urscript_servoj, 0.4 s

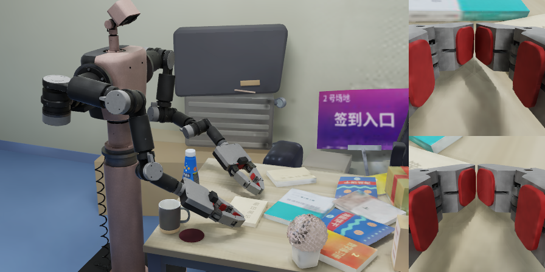R joints -8 87 77 65 -45 -51 31, 598 -191 40, 72 42 -55, 45 -89 -10, 12. L joints -87 -103 128 -84 23 28 -21, 602 72 35, 74 -48 -47, -49 -87 11, 12. Camera 993 -1679 931, -32 88 -34, 94 34 0
servoj([-0.1443, 1.5251, 1.3412, 1.1305, -0.7859, -0.8977, 0.5446]) # right
rq_move(226) # right
servoj([-1.5141, -1.8048, 2.2388, -1.4645, 0.3994, 0.4971, -0.3634]) # left
rq_move(227) # left

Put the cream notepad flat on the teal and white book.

servoj([-0.1539, 1.5334, 1.3412, 1.1154, -0.7825, -0.8850, 0.5458]) # right
servoj([-1.5128, -1.8179, 2.2298, -1.4437, 0.4110, 0.4818, -0.3631]) # left
